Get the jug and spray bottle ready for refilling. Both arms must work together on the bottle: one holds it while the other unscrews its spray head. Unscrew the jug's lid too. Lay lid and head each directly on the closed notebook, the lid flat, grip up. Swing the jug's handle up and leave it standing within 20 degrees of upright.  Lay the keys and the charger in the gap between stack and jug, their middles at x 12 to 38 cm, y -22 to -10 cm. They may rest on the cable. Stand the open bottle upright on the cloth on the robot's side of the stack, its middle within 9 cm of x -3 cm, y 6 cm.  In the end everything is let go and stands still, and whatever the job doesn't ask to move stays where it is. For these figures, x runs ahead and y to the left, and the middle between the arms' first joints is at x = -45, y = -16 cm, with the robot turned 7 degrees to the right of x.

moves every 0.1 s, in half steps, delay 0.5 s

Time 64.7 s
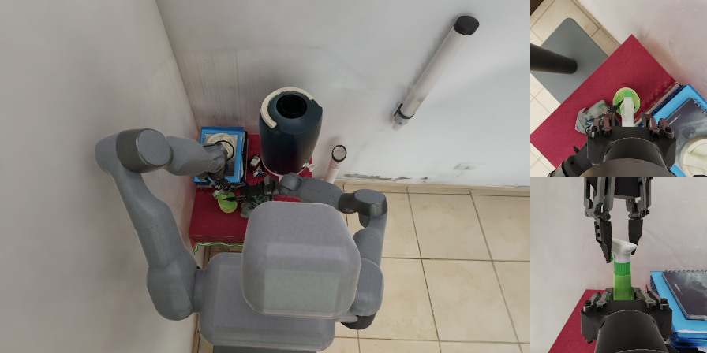C564 R451796368405531495495501600034e590727326 L454779368500600499430501572035e427630325

hold
hold
hold
hold
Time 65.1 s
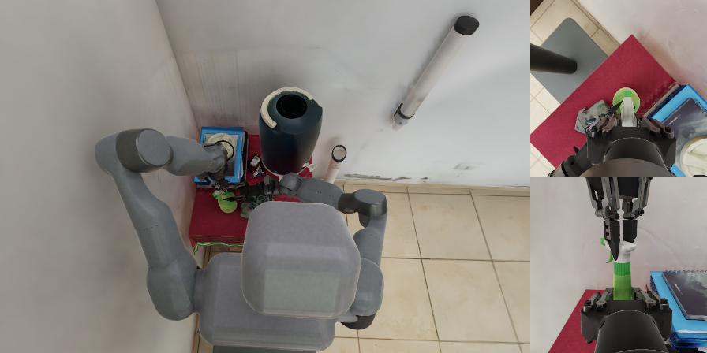C564 R451796368405531495495501600034e591727325 L454779368500600499430501572026e427630325

R501500502500512500490 L500500500500482500490
R501500502500526500490 L500500500500466500490
R503500497500530500490 L503502495500462500490
R505500494500530500490 L503502495500462500490
R503498495498530501490 L503500495499464498490
R503498495498530501490 L501500496499464498490
R503498495500530500490 L501500496498462501490e490504501
R500498494500530500490 L501500496498462501490e485506500
R500498494499528502490 L501500496500462500490
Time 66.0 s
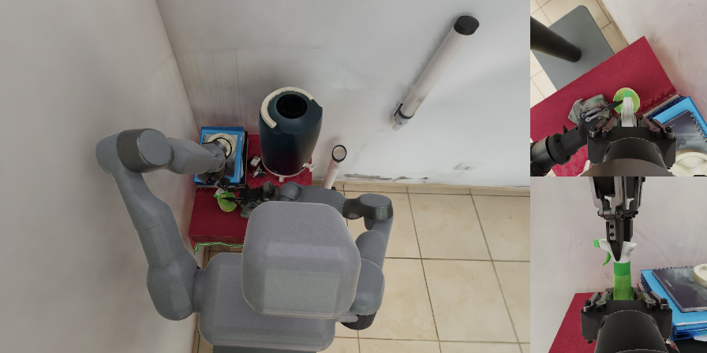C564 R451796370406531516516500599034e595729321 L454779368500600500413500550026e427630325

R501498496499528502490 L499498498500462500490
R499500496500530500490 L498496499498464501490e487504498
R496498495500530500490 L495496497499462502490e479506498
R496498493498516501490 L497488497500478500490
